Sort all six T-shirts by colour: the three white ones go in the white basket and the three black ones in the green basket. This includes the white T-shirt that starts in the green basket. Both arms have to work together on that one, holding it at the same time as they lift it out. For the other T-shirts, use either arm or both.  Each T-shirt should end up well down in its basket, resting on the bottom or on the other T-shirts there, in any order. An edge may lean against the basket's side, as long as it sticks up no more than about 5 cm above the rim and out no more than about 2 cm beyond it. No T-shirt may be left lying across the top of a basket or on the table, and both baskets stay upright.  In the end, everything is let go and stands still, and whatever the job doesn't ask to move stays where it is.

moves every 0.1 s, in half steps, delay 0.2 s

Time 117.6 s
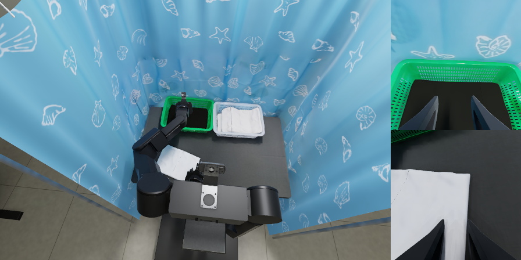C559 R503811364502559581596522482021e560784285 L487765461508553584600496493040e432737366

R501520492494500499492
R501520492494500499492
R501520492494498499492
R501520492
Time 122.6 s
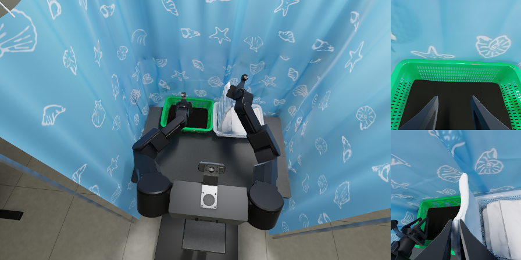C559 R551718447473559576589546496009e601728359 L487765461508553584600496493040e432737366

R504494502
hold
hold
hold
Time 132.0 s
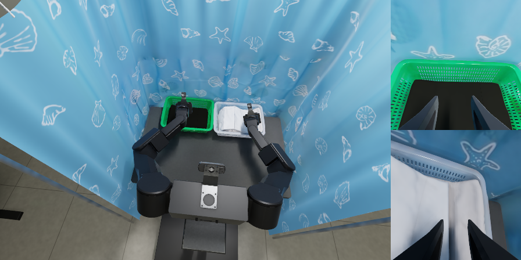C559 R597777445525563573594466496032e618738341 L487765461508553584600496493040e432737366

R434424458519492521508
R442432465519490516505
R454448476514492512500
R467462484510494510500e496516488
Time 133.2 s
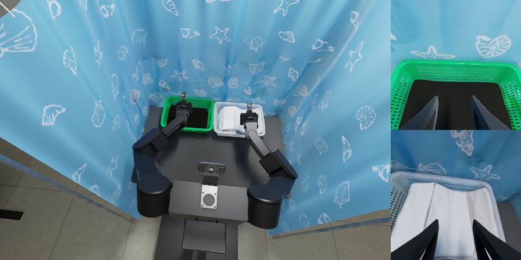C559 R584759435512556582599486495043e621743334 L487765461508553584600496493040e432737366

R491492501
R497496502
hold
hold
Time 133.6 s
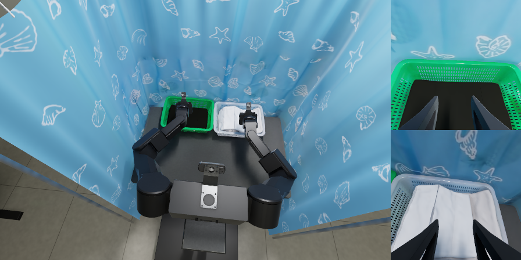C559 R583758435511555583599487496043e620743334 L487765461508553584600496493040e432737366

hold
hold
hold
hold
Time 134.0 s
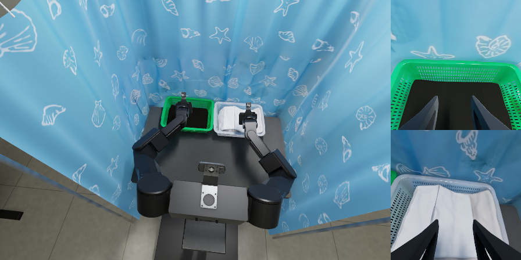C559 R582758435510555583599488496043e620743334 L487765461508553584600496493040e432737366

hold
hold
hold
hold
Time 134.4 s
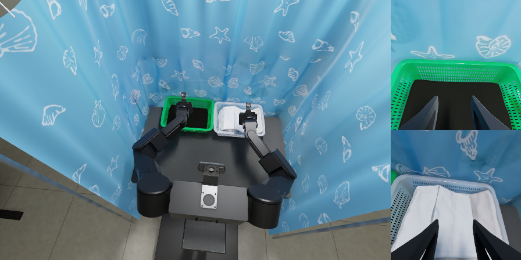C559 R582758435510555583599488496043e620743334 L487765461508553584600496493040e432737366

hold
hold
hold
hold
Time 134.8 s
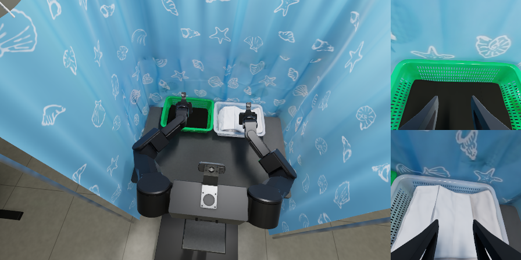C559 R582758435510555583599488496043e620743334 L487765461508553584600496493040e432737366

hold
hold
hold
hold
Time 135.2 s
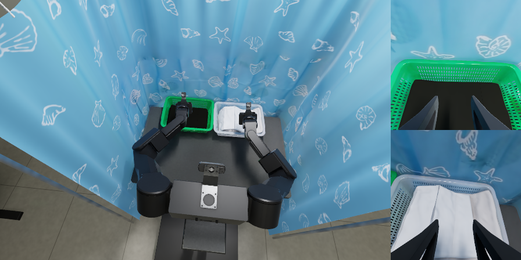C559 R582758435510555583599488496043e620743334 L487765461508553584600496493040e432737366

done
